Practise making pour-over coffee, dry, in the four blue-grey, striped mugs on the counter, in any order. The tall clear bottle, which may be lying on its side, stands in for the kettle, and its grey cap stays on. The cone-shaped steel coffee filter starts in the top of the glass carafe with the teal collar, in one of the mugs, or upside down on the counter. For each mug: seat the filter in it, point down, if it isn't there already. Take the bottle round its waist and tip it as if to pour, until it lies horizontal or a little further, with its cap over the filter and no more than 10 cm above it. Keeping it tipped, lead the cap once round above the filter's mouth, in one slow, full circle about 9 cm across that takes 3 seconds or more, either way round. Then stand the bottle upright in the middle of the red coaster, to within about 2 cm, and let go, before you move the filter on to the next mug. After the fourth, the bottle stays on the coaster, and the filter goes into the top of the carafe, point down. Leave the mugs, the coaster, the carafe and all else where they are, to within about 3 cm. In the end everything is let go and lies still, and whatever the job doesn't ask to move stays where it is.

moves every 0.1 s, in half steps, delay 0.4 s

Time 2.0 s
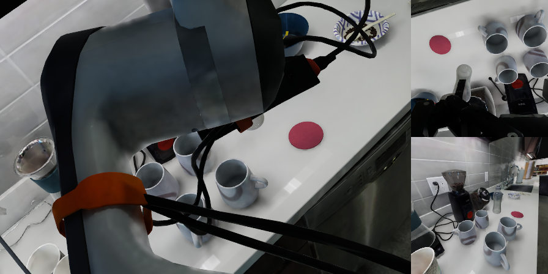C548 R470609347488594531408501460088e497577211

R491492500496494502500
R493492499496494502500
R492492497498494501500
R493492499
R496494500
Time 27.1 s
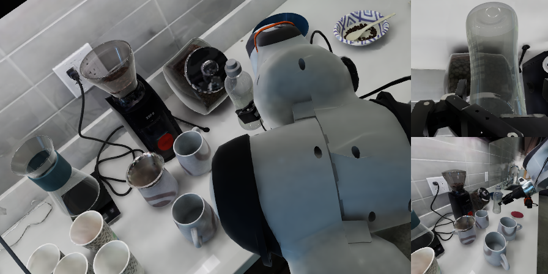C548 R464688424436557551437498423088e500585296

R484520535
R487516531
R492514529
R493512526
R495510525
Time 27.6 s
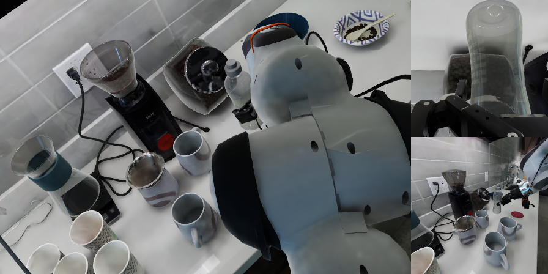C548 R461690426436557551437498423088e499586298

R494510523
R495510521
R497510515
R500506509
R502500504
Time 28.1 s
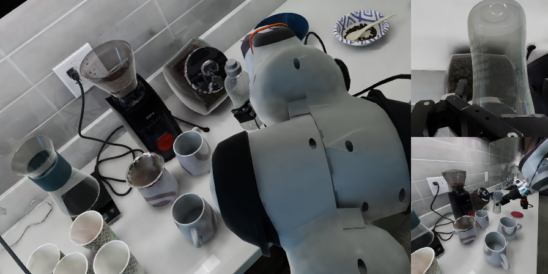C548 R461691427436556552436499423088e499587299

R503498501
R503496496
R500496496
R500498496
R500498496
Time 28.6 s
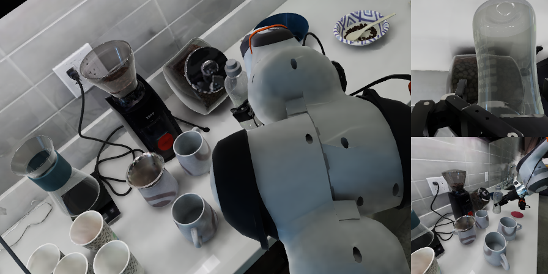C548 R460692430436556553436500424088e499589301

R500498496
R500498496
R500498496
R500498496
R500498496
R500498496
R500498496
R500498496
R500498496
R500498496
R500498496
R500500496
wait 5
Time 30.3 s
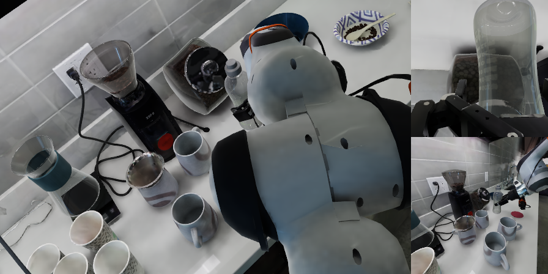C548 R460692430437556554435500424088e498589301

R500498500500500500460
R500498500500500500460
R500500500500500500460
R500500500500500500460
R500500500500500500460
R500502500500500500460
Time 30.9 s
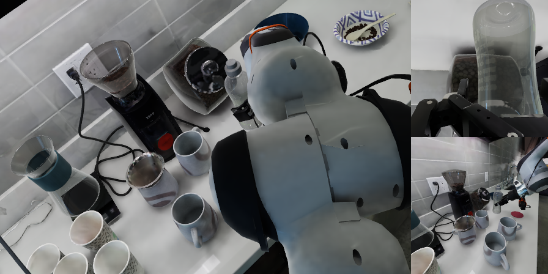C548 R460692430437556553435500424079e498589301

R500502500500500500460
R500502500500500500460
hold
hold
hold
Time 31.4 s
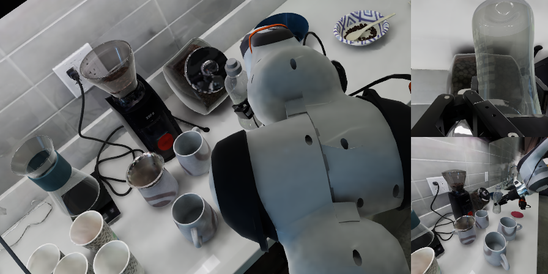C548 R460692430437556554435500424061e498589300

hold
R500492500
R498484501
R494460496496500502490
R489438492493500504490
R470412473481498512490
R456396453471498517490
R437386425456498525490
R423384402445498528490
R412392386434498529490
R408400378430498529490
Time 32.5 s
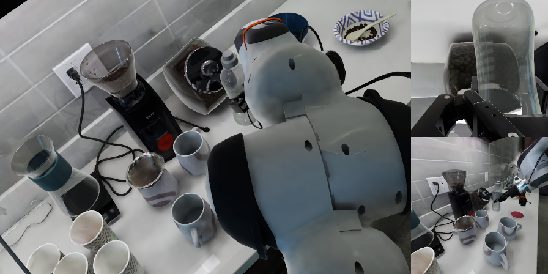C548 R458684429434555551436494424061e498586297

R403418372422498527490
R402434370418496524490
R398458368411496519490
R394474368407496516490
R390500370406494510490
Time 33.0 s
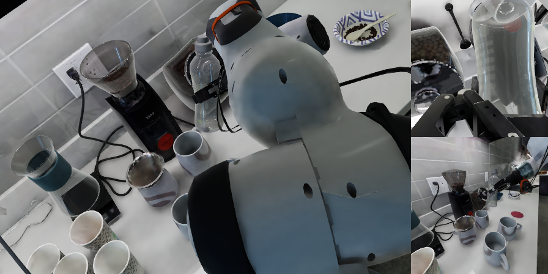C548 R440662411421554529444454431061e496578285

R391518371406492505490
R394542377408490500490
R395562383410488495490
R406572400417488491490
R415572413426488491490
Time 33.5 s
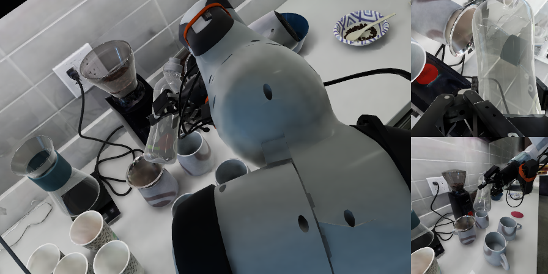C548 R419654385412547495457416467061e494576280

R436556441444490491490
R453540461458492492490
R474518489472496494490
R487504505484498495490
R494496514491498496490
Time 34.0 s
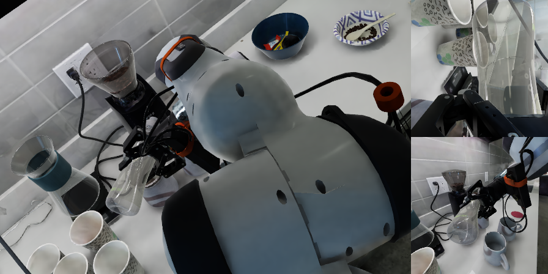C548 R400664362414537466457410510061e491579286

R495494516494498496490
R497496515495498496490
R496498513
R497500511
R497502508
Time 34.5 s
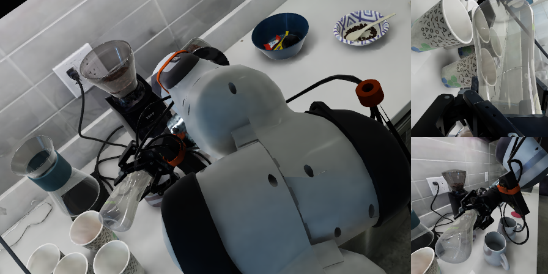C548 R396668357415534460455413521061e489581290

R498502505
hold
hold
R504498498
R504498498
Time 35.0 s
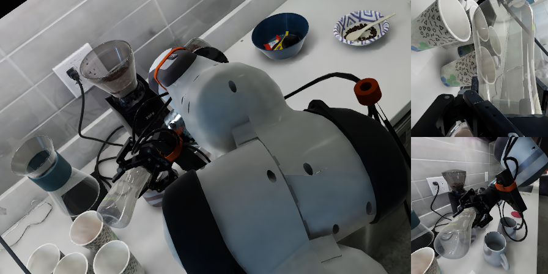C548 R395668359416535459454414522061e489582291

R504498498
hold
hold
hold
hold
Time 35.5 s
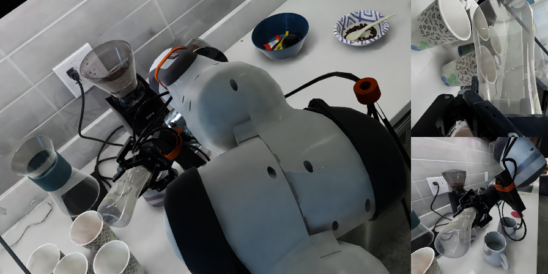C548 R395668359416535458453414523061e489583292

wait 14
R492500506
R486500512
R471500517
R458500524
R446502526
R435506527
R430510520
R427510515
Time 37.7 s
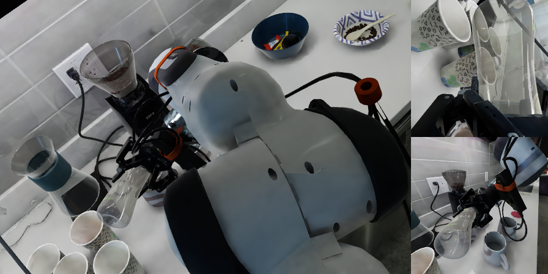C548 R394667359416535458453414522061e489582291

R429508507
R433506501
R438504493497504504490
R444504488497506504490
R453504479496506502490
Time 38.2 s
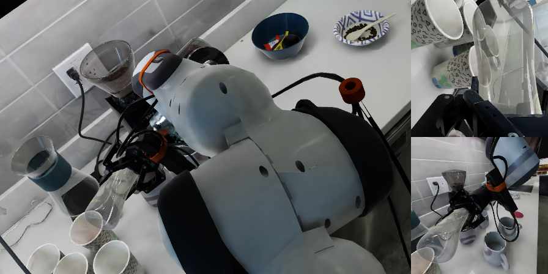C548 R387667358417536457452414520061e487583293

R460506471496506502490
R473506465496506502490
R482502460498506501490
R492500459500506500490
R500498457503506501490
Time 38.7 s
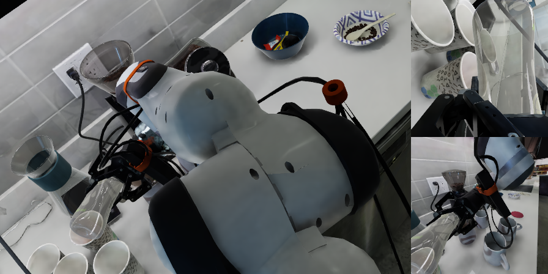C548 R379667354417535456453414520061e485583292

R510498459504506503490
R517498462504506503490
R526498467504508503490
R534498474504508503490
R541496483504506503490
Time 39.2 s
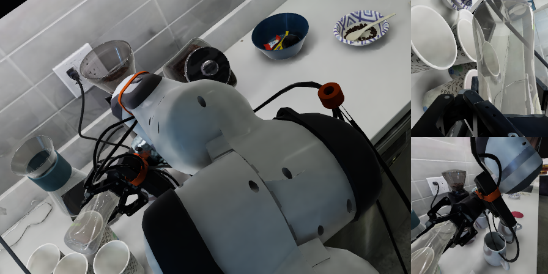C548 R378668346417534455453415522061e485581288

R545494491502506504490
R546492499502504504490
R547490503
R546492510
R546492515
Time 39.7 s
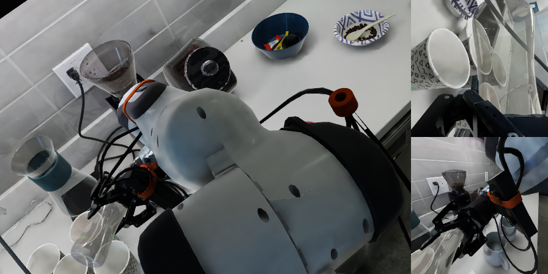C548 R384669339417536457452415522061e487577282

R543494523
R538496530
R530496536
R523494544
R511494553
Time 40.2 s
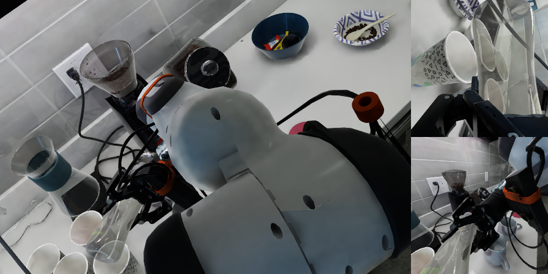C548 R393668341416535458453415523061e489576279

R503496559
R492500563
R486504565
R477504564496498505490
R471504562495498503490
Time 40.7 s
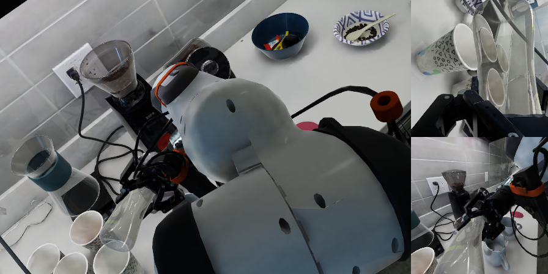C548 R399668346416536460453415522061e491576280

R474504549495498503490
R469504541494496501490
R467502533496496500490
R465502529
R466502526
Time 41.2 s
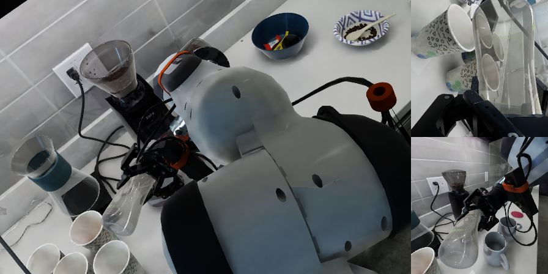C548 R398667354415536460454414521061e491579286

R470504524
R472506524
R469508523
R469508523
R471508522
